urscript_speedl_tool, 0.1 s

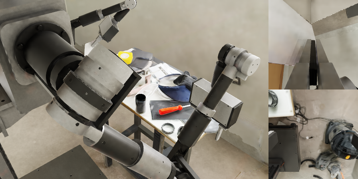R 244 629 580, 0 100 0, 61 0 -79, 82. L -215 632 1178, -69 71 -16, 20 -2 -98, 0. Camera 795, 0 62 78, 100 0 0

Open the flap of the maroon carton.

speedl(in_tool([0.000, 0.000, 0.000, 0.00, 0.00, 0.00]), a=5) # right
rq_move(0) # right
speedl(in_tool([-0.025, -0.054, 0.023, 0.01, 0.03, 0.02]), a=5) # left
rq_move(255) # left
